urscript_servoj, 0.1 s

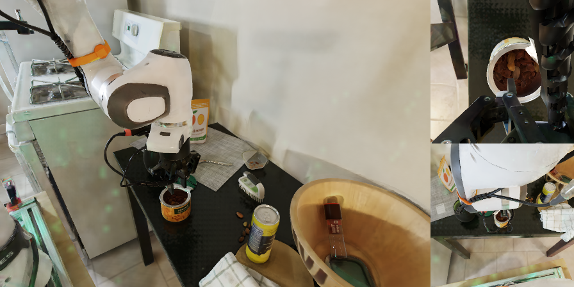R joints 0 -3 -6 -161 0 159 90, 374 -32 98, 1 1 -100, 100 -9 1, 35. Camera 124 -424 537, 59 60 -54, 73 -68 5
servoj([0.0076, -0.0538, -0.0993, -2.8130, 0.0011, 2.7814, 1.5632])
rq_move(155)

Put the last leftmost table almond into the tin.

servoj([-0.0256, -0.0321, -0.1336, -2.7105, -0.0155, 2.6879, 1.4961])
rq_move(151)
